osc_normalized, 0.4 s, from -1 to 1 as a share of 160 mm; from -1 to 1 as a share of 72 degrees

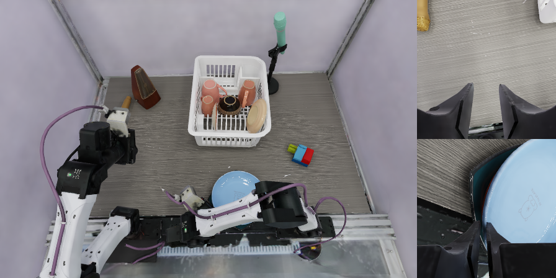R 52 9 53, 67 -12 -73, 44 -72 53, 9. L 197 272 267, 76 -12 -64, -16 -99 0, 33. Camera -176 16 958, 50 1 -87, -1 -100 -2

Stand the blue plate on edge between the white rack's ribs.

[-0.004, 0.001, 0.003, -0.002, -0.001, 0.002, 1.00, 0.000, 0.000, 0.000, 0.000, 0.000, 0.000, 0.27]
